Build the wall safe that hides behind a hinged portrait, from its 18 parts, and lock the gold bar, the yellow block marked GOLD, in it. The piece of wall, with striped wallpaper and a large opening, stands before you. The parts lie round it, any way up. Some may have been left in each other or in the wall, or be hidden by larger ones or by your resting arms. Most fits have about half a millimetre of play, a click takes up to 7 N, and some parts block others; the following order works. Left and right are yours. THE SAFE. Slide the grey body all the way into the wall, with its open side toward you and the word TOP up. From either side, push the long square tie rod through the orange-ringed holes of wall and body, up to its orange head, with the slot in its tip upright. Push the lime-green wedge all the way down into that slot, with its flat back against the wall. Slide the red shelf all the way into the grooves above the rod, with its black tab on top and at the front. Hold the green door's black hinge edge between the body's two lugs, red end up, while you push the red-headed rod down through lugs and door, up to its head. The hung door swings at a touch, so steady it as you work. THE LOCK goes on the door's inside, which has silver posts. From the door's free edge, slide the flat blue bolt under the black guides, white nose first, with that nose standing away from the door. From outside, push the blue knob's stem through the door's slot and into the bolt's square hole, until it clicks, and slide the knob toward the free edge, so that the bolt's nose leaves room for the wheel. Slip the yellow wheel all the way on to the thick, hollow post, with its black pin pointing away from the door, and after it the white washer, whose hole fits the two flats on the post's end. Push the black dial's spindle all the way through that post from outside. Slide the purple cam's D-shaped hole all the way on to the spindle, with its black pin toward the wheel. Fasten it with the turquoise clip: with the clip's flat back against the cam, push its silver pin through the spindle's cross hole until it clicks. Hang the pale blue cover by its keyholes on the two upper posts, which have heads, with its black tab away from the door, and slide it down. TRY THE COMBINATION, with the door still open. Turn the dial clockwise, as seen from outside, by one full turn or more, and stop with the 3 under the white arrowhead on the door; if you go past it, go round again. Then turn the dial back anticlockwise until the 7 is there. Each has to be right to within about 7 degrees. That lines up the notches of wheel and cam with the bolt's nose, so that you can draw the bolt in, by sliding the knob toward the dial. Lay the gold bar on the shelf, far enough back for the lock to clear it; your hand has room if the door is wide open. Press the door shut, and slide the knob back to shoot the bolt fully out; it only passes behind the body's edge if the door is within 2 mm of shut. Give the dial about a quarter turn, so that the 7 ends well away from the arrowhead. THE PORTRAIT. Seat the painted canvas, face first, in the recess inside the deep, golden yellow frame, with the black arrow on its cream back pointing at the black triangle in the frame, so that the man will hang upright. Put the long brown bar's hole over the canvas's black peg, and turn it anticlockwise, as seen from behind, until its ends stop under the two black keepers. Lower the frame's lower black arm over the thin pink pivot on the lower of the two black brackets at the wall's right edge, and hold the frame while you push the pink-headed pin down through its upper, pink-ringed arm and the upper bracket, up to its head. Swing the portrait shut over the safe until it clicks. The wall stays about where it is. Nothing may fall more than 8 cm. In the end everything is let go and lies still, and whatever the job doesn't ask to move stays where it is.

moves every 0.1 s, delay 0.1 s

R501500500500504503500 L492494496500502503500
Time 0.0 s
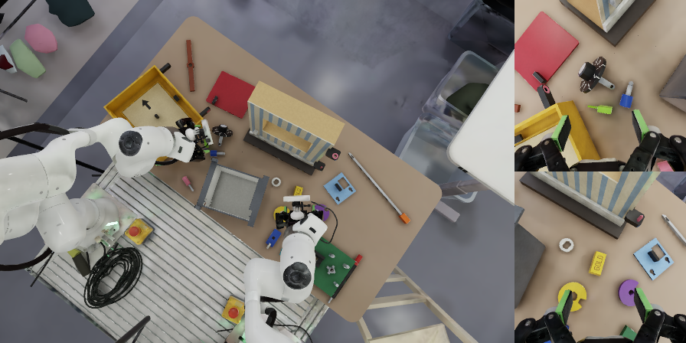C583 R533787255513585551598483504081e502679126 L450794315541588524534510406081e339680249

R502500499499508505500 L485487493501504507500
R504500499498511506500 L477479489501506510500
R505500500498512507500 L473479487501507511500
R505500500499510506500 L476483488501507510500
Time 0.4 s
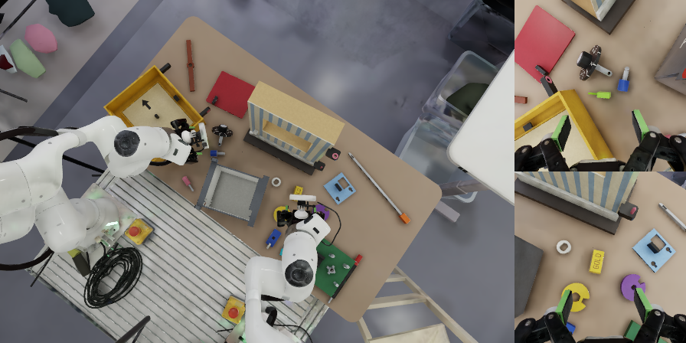C583 R534788254512587548599491492081e502679127 L444789311533592522526514404081e331681244

R508500500499510506469 L478481486500506510460
R510501499498511506469 L479480484500506510460
R511501499498510506473 L479477484500507510460
R513501499499511507482 L485476481500508511465
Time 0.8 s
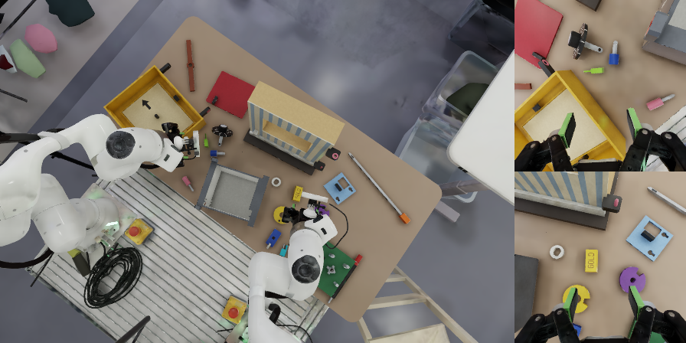C583 R538788254511589544597499476064e502679128 L434781305521596520513517402066e321683238

R517502498499513508491 L492475478499509513474
R514501499498510506500 L499479483499506510483
R514501500498509506500 L510483487499505508491
R516501498499511507500 L520487486498507509500
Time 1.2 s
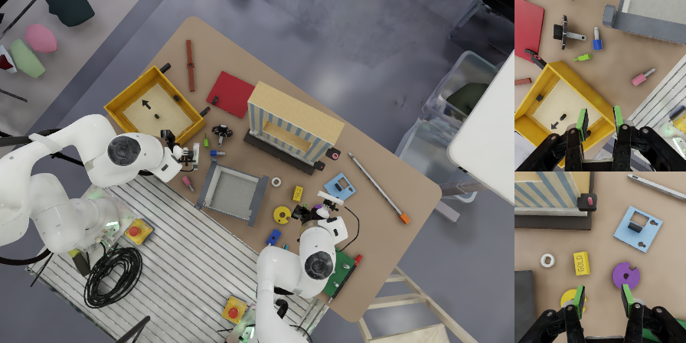C583 R544789253509591540591508460050e503679130 L431772297509598517500517401035e319684237

R519502497499510506500 L524485483498507510500
R517502498499510506500 L527487488498505509500
R518502499498510507500 L528491491499505507500
R522502498498510506500 L532493490498506507500
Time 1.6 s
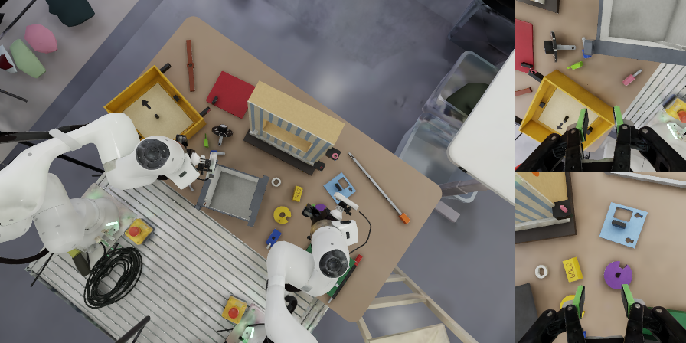C583 R551790252507592537582516446050e505679132 L441767291498599514488514402035e331681242

R523502498499511506500 L533494491498505507500
R521503498499511507500 L533494494498504507500
R522502497498510507500 L534496493499504506500
R524502498498510506500 L534498493498504506500
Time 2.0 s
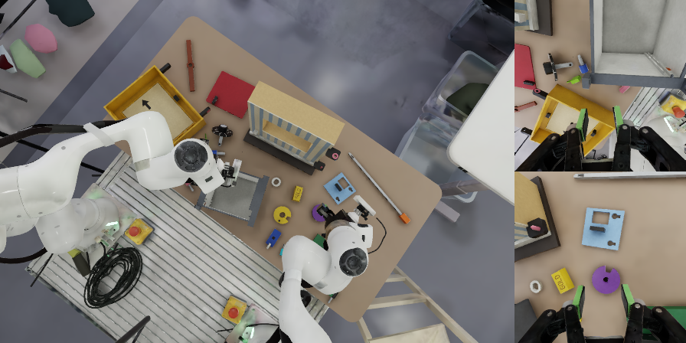C583 R561791250504594534571522433050e508679136 L455765287489599512480509402035e347681250

R524503498499511506500 L534498494498504506500
R523503498499511507500 L534499495498505507500
R525502498499510507500 L535502495498505506500
R525502498498510507500 L534504495498504506500
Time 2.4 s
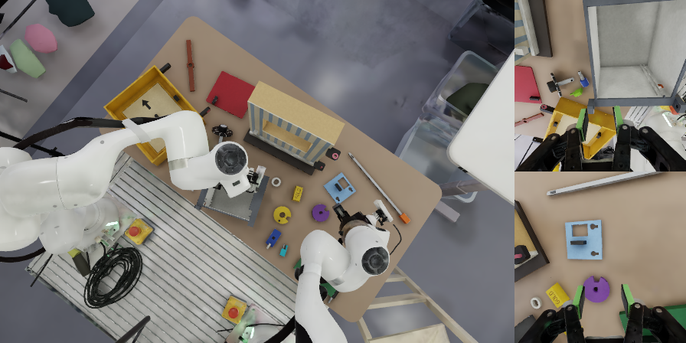C583 R571793249500595532556527422050e512680140 L469766285481598509472504404035e365685256

R525504497498510506500 L533504497498504506500
R527504498498511507500 L529513497499502504500
R528503498499512507500 L525521498
R526502498499510506500 L518523499
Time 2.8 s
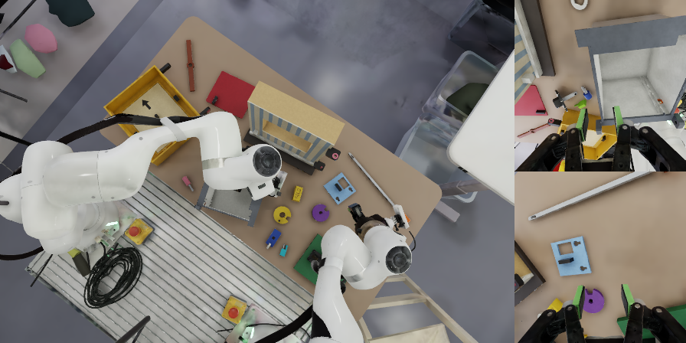C583 R582795247496595530539529413050e517681145 L482771283475597508468500405035e380692261

R526503498499511507500 L511510500
R530504498498513508500 L503499501
R526503498499509506500 L499496501
R524503499499510506500
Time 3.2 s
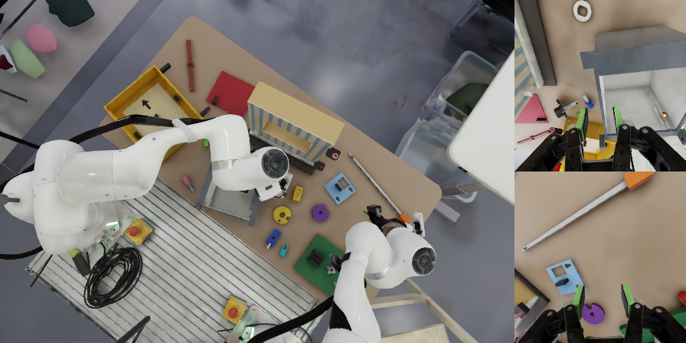C583 R594796245492595529521530407050e523684151 L486775283476597508469500405035e384695262

R526503499499513508500
R524503497498509506500
R525504499498509506500
R525504500498514508500
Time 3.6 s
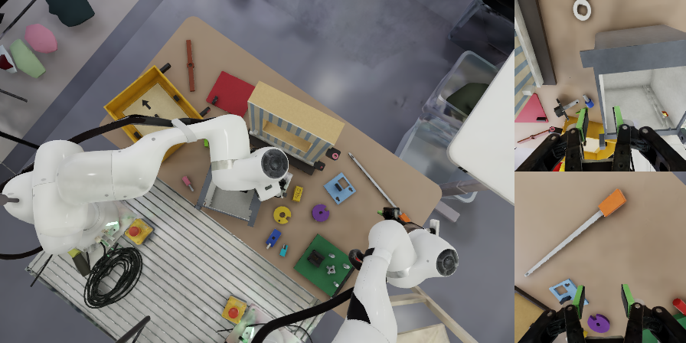C583 R604798244487595529503529404050e529687156 L486775283476597508469500405035e384694262

R523503498499509506500
R523504499499509506500
R523503501499514508500
R532505498498516510500
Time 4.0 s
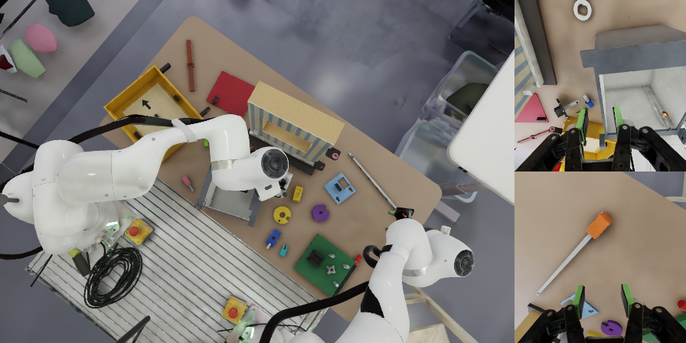C583 R613800243483594529482526405050e535691160 L486775283476597508469500405035e384694262

R533507497498516510500
R525504501498516509500
R520503501498514508500
R514502500499508505500
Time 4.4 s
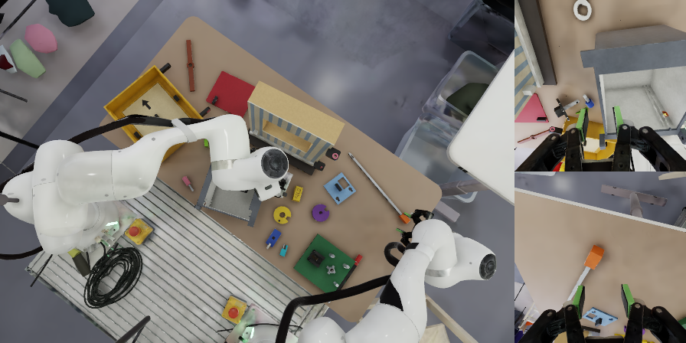C583 R625803242478592531457519412050e544698164 L486775283476597508469500405035e384694262

R512502500499509505500
R510502502499511506500
R512503500499510506500
R508502500500505504500
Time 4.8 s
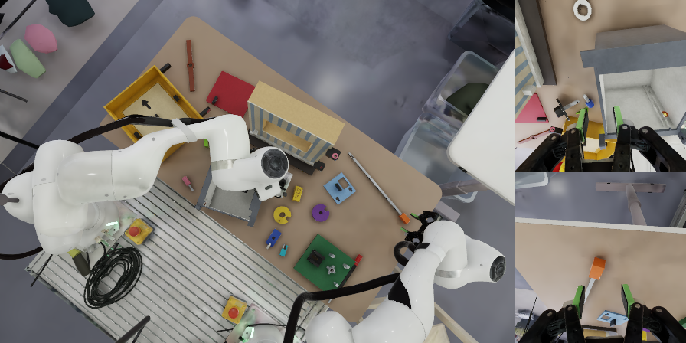C583 R630804242475591533443513419050e548702166 L486775283476597508469500405035e384694262

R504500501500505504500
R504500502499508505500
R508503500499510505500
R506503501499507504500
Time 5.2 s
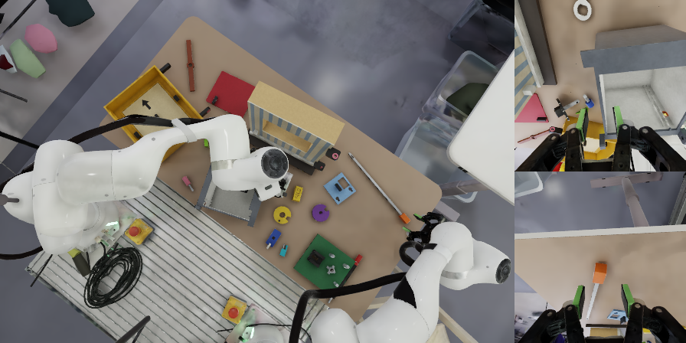C583 R632805242473590534435509425050e550704167 L486775283476597508469500405035e384694262

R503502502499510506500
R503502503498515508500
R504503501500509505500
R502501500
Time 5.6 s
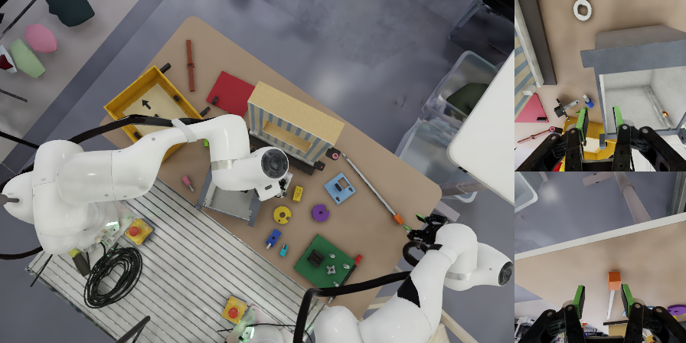C583 R634807242470588537422500438050e553706167 L486775283476597508469500405035e384694262

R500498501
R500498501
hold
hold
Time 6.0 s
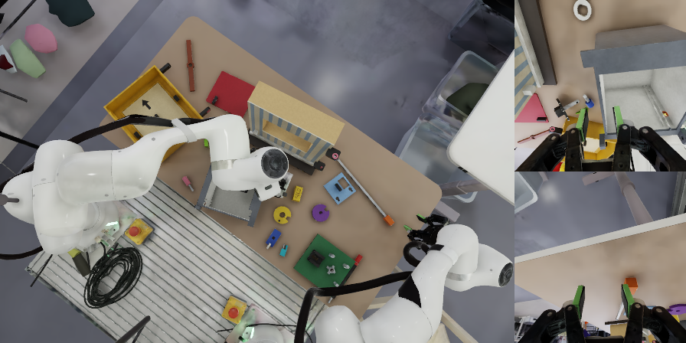C583 R634807242470588538421500438050e553707168 L486775283476597508469500405035e384694262

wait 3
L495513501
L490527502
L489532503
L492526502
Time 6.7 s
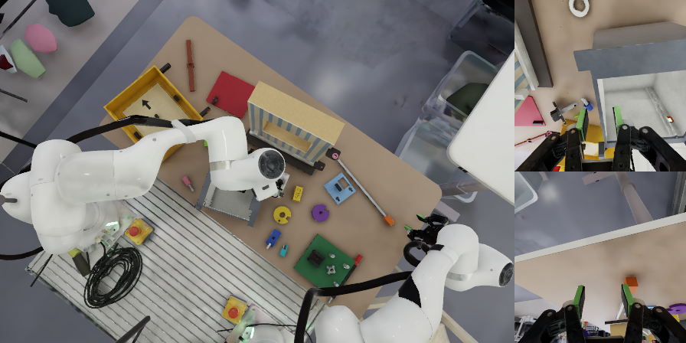C583 R634807242470587538421500438050e553707168 L483782283475597508468500405035e383694262

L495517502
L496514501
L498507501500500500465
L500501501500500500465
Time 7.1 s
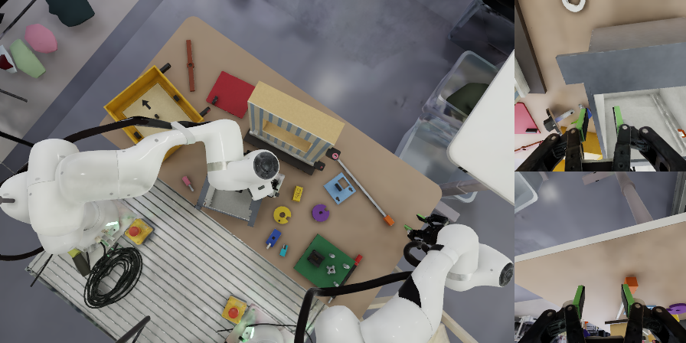C583 R634807242470587538421500438050e553707168 L481789284475597508468500405034e382693263

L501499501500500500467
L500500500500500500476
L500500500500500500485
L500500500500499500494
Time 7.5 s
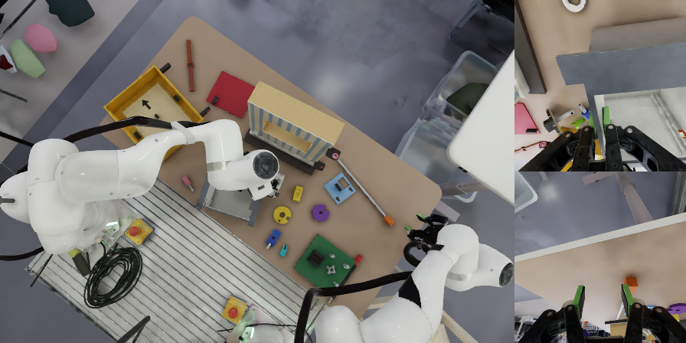C583 R634807242470587538421500438050e553707168 L481789284476597508468500405006e382693263

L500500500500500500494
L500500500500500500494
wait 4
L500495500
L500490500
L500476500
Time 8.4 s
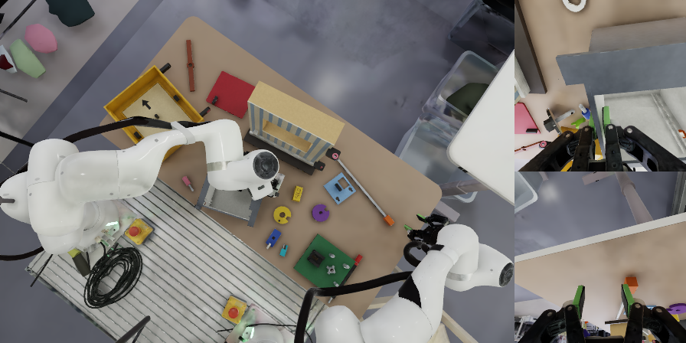C583 R634807242470587538421500438050e553707168 L481789284476597508468500405006e382693263

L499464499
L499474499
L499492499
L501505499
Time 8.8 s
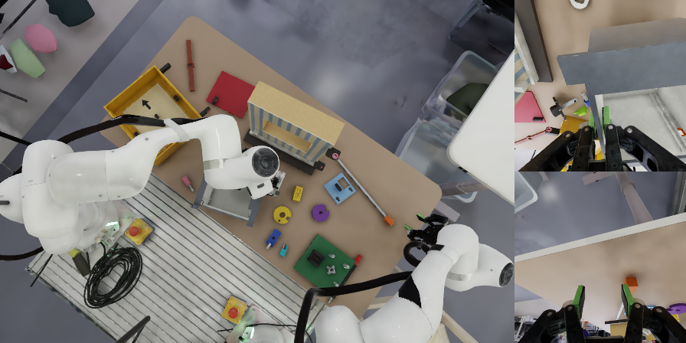C583 R634807242470587538421500438050e553707168 L481779284476597508468500405006e380692262

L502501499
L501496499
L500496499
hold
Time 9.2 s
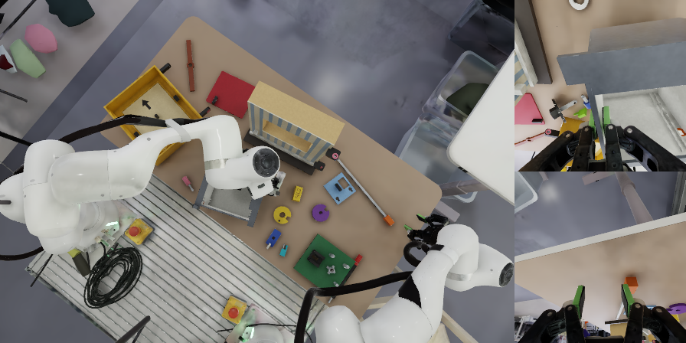C583 R634807242470587538421500438050e553707168 L481779284476597508468500405006e381692262

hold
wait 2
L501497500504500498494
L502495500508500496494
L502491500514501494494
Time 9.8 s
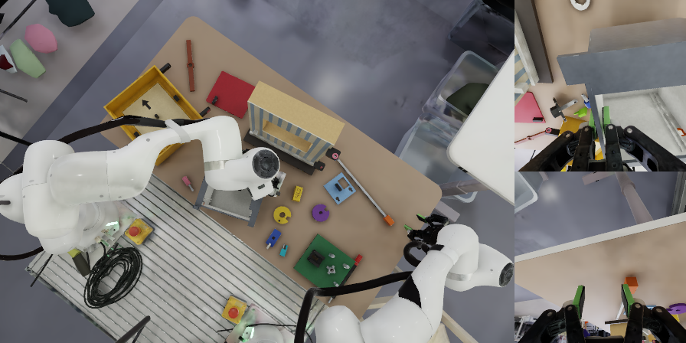C583 R634807242470587538421500438050e553707168 L481778284477597511469503405006e380691261

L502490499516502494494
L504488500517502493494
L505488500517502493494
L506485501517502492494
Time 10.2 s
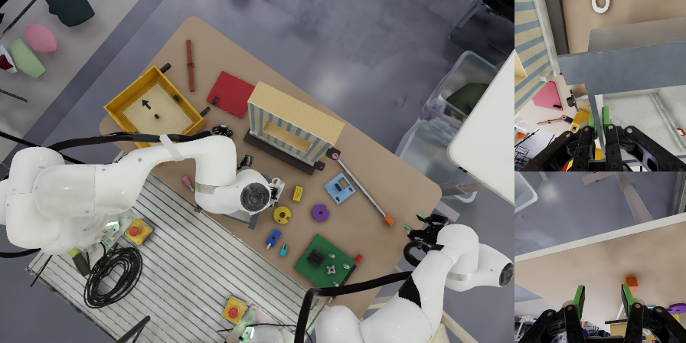C583 R634807242470587538421500438050e553707168 L483774283486593533468527409006e374688256

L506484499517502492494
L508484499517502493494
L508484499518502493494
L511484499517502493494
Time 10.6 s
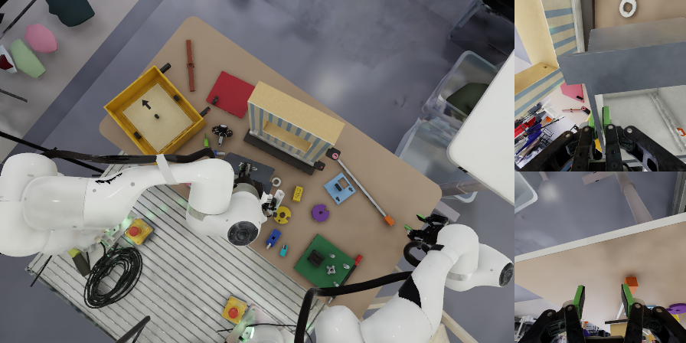C583 R634807242470587538421500438050e553707168 L486767283497583555470552420006e371686252

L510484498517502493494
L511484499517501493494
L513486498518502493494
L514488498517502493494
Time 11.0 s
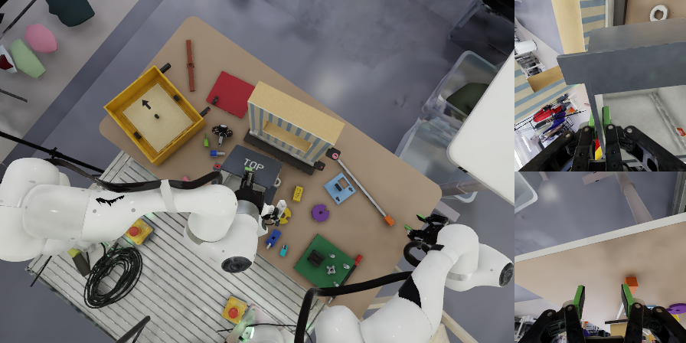C583 R634807242470587538421500438050e553707168 L490760282506567574476573436006e371686250

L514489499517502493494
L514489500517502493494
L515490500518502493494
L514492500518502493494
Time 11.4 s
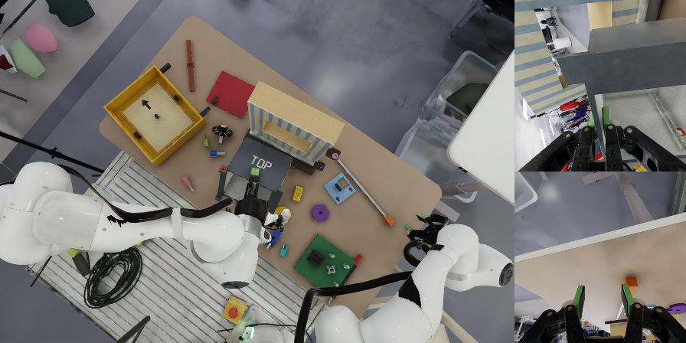C583 R634807242470587538421500438050e553707168 L496755281514546588483588456006e375688248

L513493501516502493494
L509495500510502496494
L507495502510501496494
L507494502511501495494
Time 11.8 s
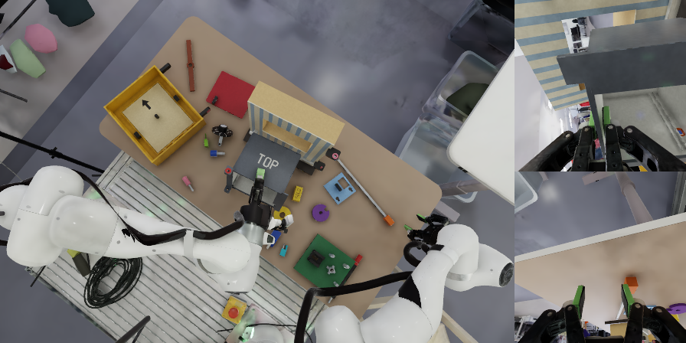C583 R634807242470587538421500438050e553707168 L500753282518528594490596474006e380691247

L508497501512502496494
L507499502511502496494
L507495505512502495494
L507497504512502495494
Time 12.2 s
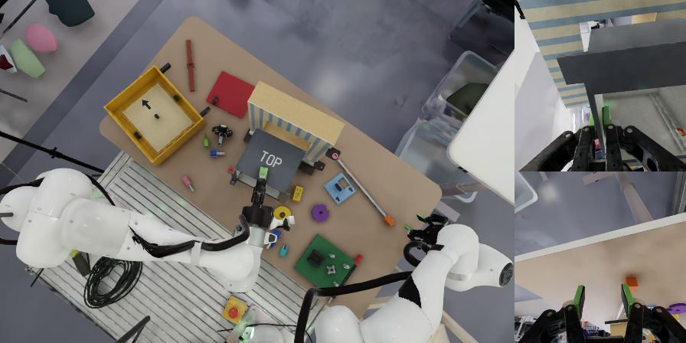C583 R634807242470587538421500438050e553707168 L503752283520511597496599489006e384693246

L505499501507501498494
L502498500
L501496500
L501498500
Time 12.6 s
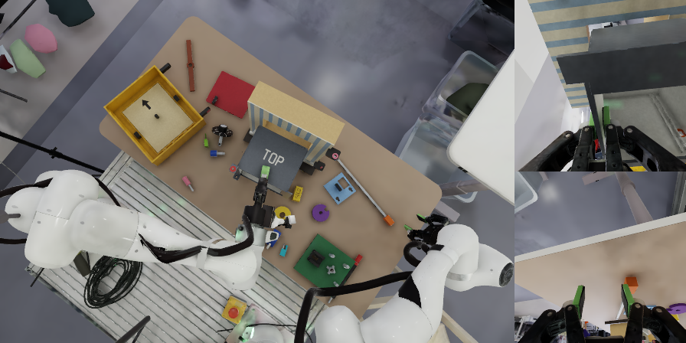C583 R634807242470587538421500438050e553707168 L504752284521503598499600497006e387695245

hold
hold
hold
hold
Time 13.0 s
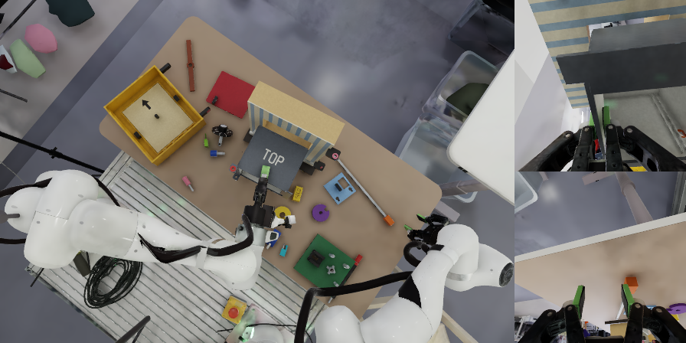C583 R634807242470587538421500438050e553707168 L504752284521503598499600497006e387695245

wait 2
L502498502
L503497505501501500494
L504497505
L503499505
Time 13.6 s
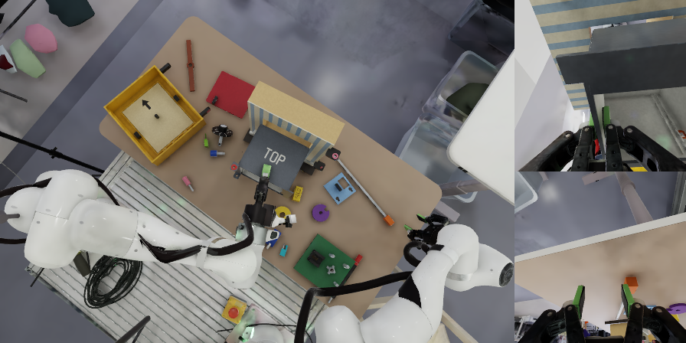C583 R634807242470587538421500438050e553707168 L505751285522502597499600498006e387695245

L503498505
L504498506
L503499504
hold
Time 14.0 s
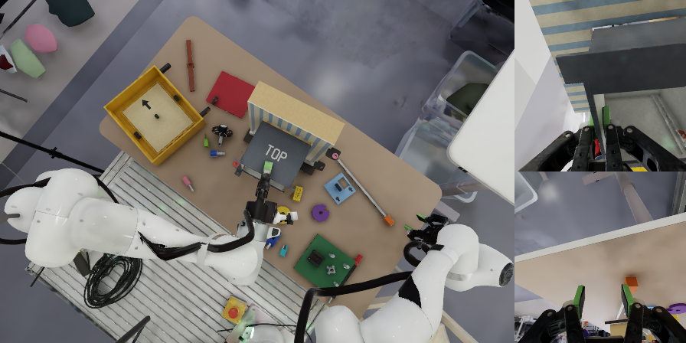C583 R634807242470587538421500438050e553707168 L506750287522502597499600498006e387695246

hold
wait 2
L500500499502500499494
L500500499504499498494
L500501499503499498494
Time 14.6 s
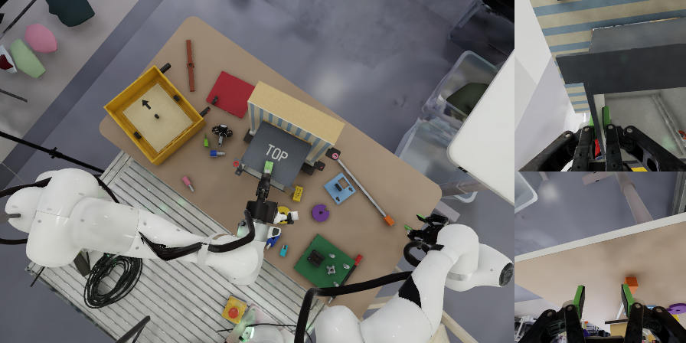C583 R634807242470587538421500438050e553707168 L506750287522500597499600500006e387695246

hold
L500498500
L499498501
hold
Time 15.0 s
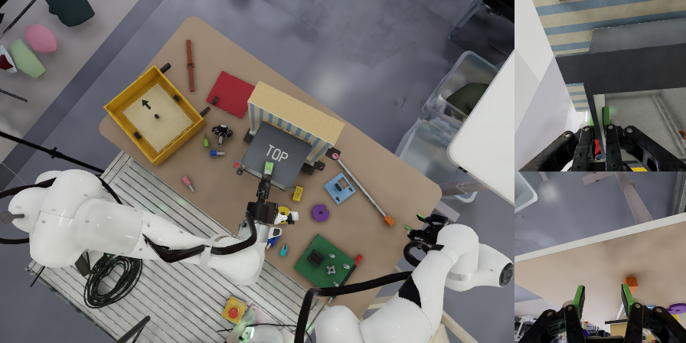C583 R634807242470587538421500438050e553707168 L506750287522498598501600502006e388696245

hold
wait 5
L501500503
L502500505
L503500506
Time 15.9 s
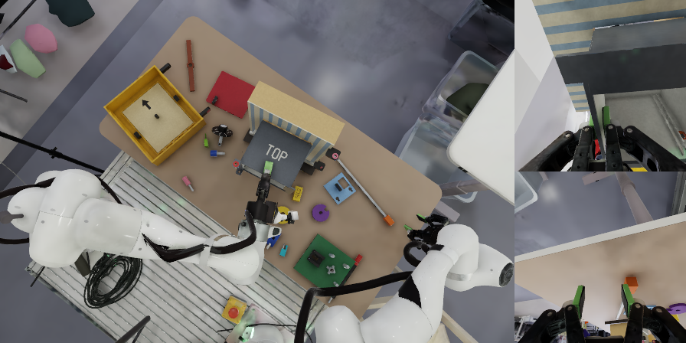C583 R634807242470587538421500438050e553707168 L506750287522498598500600502006e388696246

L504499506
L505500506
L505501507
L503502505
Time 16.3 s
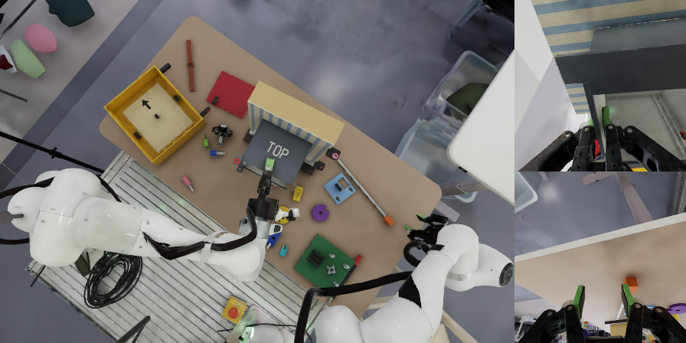C583 R634807242470587538421500438050e553707168 L507750289522498598501600502006e388696246

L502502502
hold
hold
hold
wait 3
